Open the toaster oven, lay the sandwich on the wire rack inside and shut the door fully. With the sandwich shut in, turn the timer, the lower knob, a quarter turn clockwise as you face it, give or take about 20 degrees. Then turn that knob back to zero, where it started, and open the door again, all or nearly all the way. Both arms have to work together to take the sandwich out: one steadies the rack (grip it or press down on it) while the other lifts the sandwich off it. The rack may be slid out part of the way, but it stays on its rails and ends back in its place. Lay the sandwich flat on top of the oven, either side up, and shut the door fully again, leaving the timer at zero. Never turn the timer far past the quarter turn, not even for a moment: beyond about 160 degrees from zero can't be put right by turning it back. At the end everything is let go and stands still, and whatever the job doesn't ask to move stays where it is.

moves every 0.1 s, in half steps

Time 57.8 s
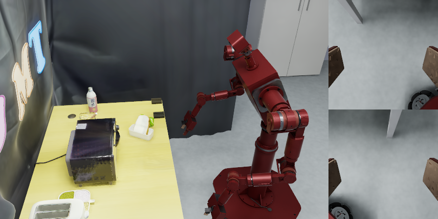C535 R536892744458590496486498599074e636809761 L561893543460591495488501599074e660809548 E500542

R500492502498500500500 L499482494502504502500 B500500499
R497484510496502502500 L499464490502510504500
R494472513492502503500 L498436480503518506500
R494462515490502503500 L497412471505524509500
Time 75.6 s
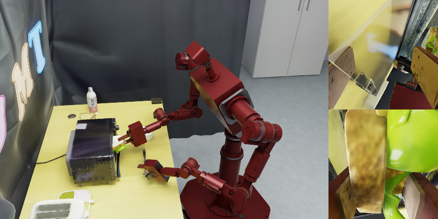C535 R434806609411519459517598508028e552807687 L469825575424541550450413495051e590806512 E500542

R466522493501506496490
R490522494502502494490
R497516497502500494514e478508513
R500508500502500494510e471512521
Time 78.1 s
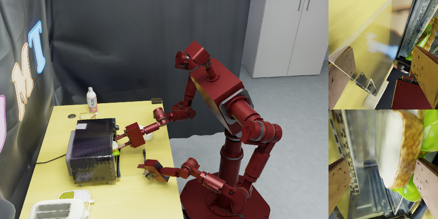C535 R431807608409525467524597509056e541808687 L469825575424541550450413495051e590806512 E500542

R464498486e452498497
R466498487e451498500
R468498488
R498498499
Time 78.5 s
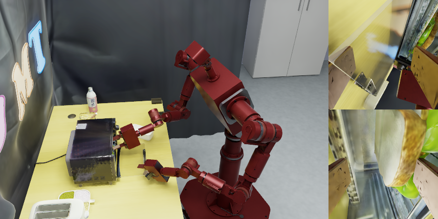C535 R425806606409525467523597508056e534808686 L469825575424541550450413495051e590806512 E500542

R527498513
R553498524
R568496530e545514539
R572500542506502500500e546512548
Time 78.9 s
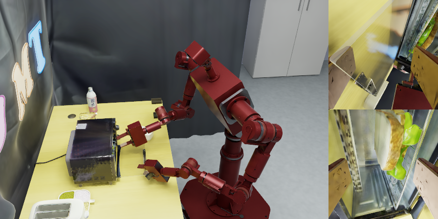C535 R437805611409525467523597509056e541810692 L469825575423541550450413494051e591806512 E500542

R569500554510502502500
R546502580526502504500
R524506599542504503500
R510508609545504505500
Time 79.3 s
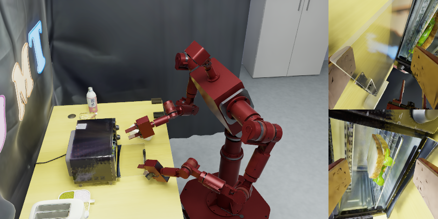C535 R446806629407529475521593531056e548812704 L469825575423541550450413494051e591806512 E500542

R502508612549504506500
R499506604545506505500e516500547
R500504594541506505500e521498540
R501504571531504503500
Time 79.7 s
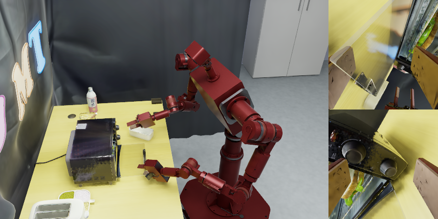C535 R446807651406531489519578559056e551812714 L469825575423541550450413494051e591806512 E500542

R499504547521502502500
R500502522508500501500
R500500504
hold
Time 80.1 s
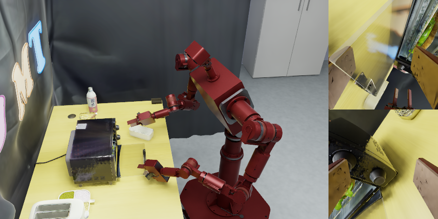C535 R446807655406532491519574564056e551812717 L469825575423541550450413494051e590805512 E500542

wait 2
L498480499
L498460499
R499502497509500499500 L492432499500502504500
R498504495518498498500 L484410498499502508500
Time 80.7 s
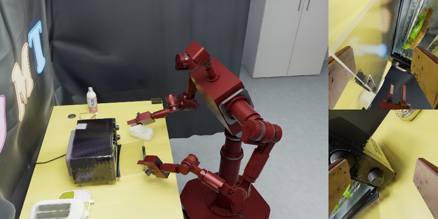C535 R446808655406532492519571568056e550812716 L468816576424540551451413495051e587804511 E500542

R498506489529496496500 L468406494498500512500
R499508487538496495500e492502459 L455408494499500515500
R496508481549494495500e490500449 L442416495499500515500
R498512478557492492500 L432422493499500515500e435476507
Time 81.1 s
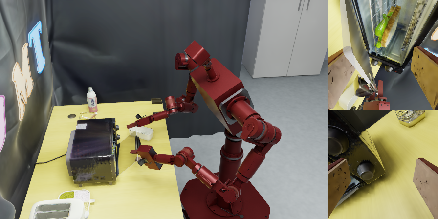C535 R445810652407538500518543589056e547812708 L457797574420533550460408496051e576800510 E500542

R496512477559492492492 L421434493499500513500e430470510
R495512479558492494492 L413448492501500509500
R496510477558492494500 L419464493
R496510477560492493500 L427476494
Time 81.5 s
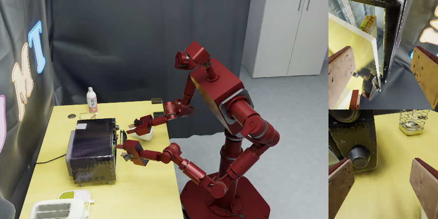C535 R444813647409540512512497599049e541811697 L440787572418528550465406496051e562793510 E500542

R495510479559492492500 L446486494
R496510477558492494500 L463490496
R496510477560492495500 L481496499
R496508477560492493500 Le499504508
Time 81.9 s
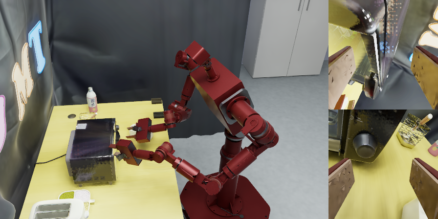C535 R444815643410536523505457590049e536810690 L433786571418528550465406496051e556788510 E500542

R496508477559494492500 L518496503
R495510479558492494500e467488468 L539494504
R495508481551492496500e471490476 L557496518499500502500
R496506483545494496500 L570498531499500504500
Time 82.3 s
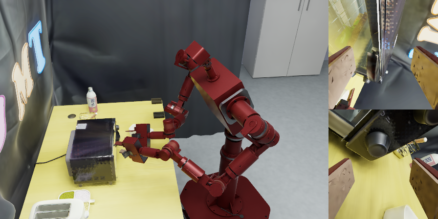C535 R443818639410528533497420560049e530807682 L442783575418527550467406496051e562793513 E500542

R499504487531496497500 L542506559499500508500
R499502491520498499500 L510514581498500510500
R500500496511500500500 L501512571499500508500
L498508549500500506500
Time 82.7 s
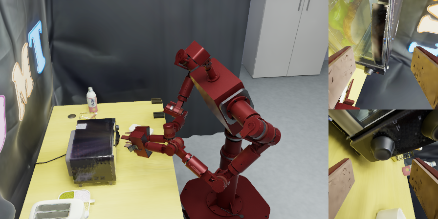C535 R442819637410524535495413548049e529806679 L446785589416522550473404498051e567799524 E500542

L499504525
L500500506
hold
hold
R484504507
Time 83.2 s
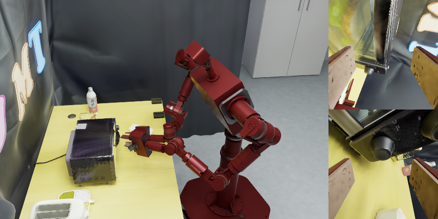C535 R442818637409524535495413548049e528806680 L446786590416522550474403498051e567799527 E500542

R470508512
R462510515498500499495
R457512518498500499495
R459512517
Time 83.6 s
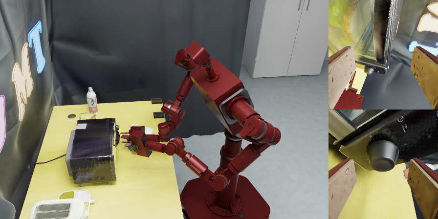C535 R434821640409525535495413549045e524806681 L446786590416522550474403498051e567799527 E500542

R465510514
R482504508500500500494
R495500502500500500494
R500500500500500500488
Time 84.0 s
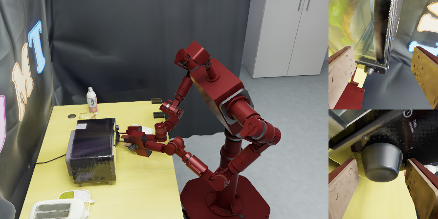C535 R430822641409524535495413549037e522806682 L446786590416522550474403498051e567799527 E500542

R500500500500500500488
R500500500500500500488
R499500502500500500494
R500500500500500500494
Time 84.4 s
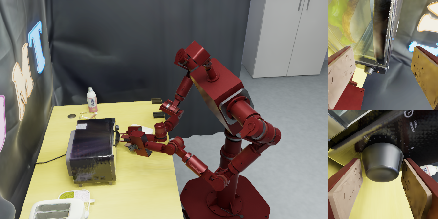C535 R430822641409525535495413549033e522806683 L446786590416522550474403498051e567799527 E500542

R500500500492502499494
R500500500484500498504
R500502500469500497500e522508510
R500502500458500497500e525508514
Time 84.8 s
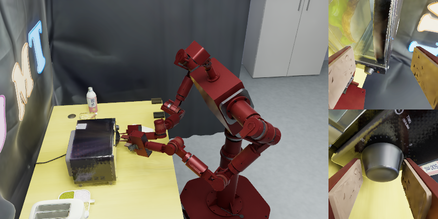C535 R431822641410532530494423563033e525807684 L446786590416522550474403498051e567799527 E500542

R501502498448500495500
R500504500438500493500
R500502500432500493500
R501502498432500493500
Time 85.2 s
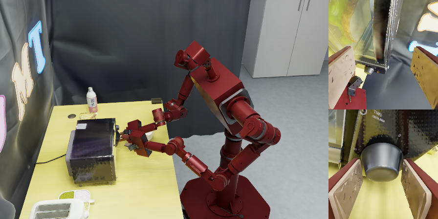C535 R431822641412547511491462592033e530809692 L446786591416522550474403498051e567799527 E500542

R500504500432500493500
R500502500432500493500
R502500501434500494500
R500500500434500494500
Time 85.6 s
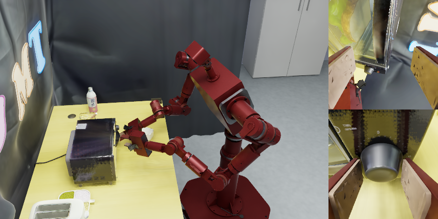C535 R431822640415550485490514599033e535812703 L445786591416522550474403498051e567799527 E500542

R500502500445500494500
R502502501456500496500
R502502501469500497500
R499502502479500499500
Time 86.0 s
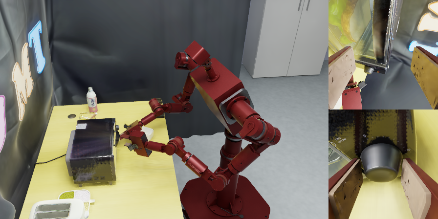C535 R431822640416545470491544589033e539812711 L445786591416522550474403498051e567799527 E500542

R500500500489500500500
hold
hold
hold
R499500502509500499500
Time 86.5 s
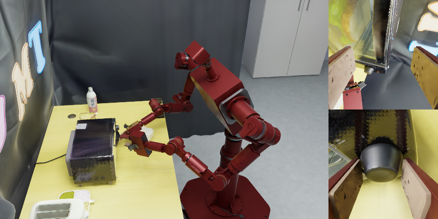C535 R431822640416544469491545589033e539812711 L445786591416522550474403498051e567799527 E500542

R499500502519500501500
R499500502535502505500
R500500500545500504500
R500500500558500505500
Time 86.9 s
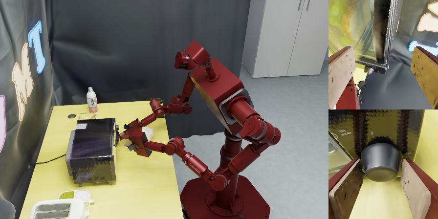C535 R431822640415549483490517598033e536812704 L446786591416522550474403498051e567799527 E500542

R499498502570500507500
R500498500573500506500
R498498499573500506500
R497496501572500508500
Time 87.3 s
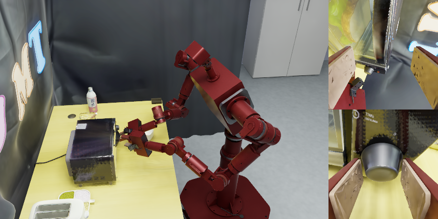C535 R431822641412546510491461592032e530809692 L446786591416521550474403498051e567799527 E500542

R499496502572502508500
R499496502573502506500
R499496502573500506500
R497496501562500507500
